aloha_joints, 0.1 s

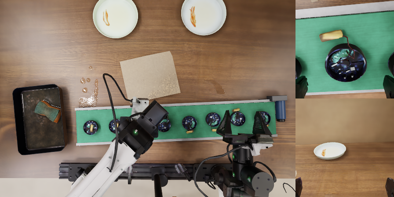R joints -8 1 0 -2 -6 1, 246 -265 185, 100 -4 -5, -4 -100 -1, 94. L joints -43 93 62 -60 0 -41, 198 62 81, -1 0 -100, -2 -100 0, 82. Camera 288 32 749, 1 0 -100, 0 -100 0
[-0.757, 1.625, 1.081, -1.039, -0.005, -0.721, 0.87, -0.131, 0.024, 0.007, -0.026, -0.099, 0.018, 1.00]

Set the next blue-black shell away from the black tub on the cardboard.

[-0.763, 1.636, 1.068, -1.021, -0.005, -0.720, 0.88, -0.131, 0.024, 0.007, -0.026, -0.099, 0.018, 1.00]
